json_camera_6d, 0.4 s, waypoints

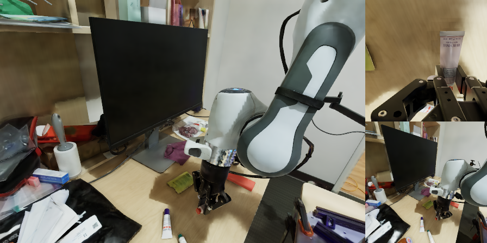R 63 247 533, -15 92 35, 55 38 -74, 20. Camera 507, 8 -89 -45
{"arm": {"position": [0.063, 0.247, 0.533], "rotation": [0.818, -0.082, 0.569, 0.554, 0.376, -0.743], "gripper": 0.020}}

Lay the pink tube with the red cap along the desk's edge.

{"arm": {"position": [0.072, 0.248, 0.518], "rotation": [0.221, -0.293, 0.930, 0.970, 0.167, -0.178], "gripper": 0.000}}
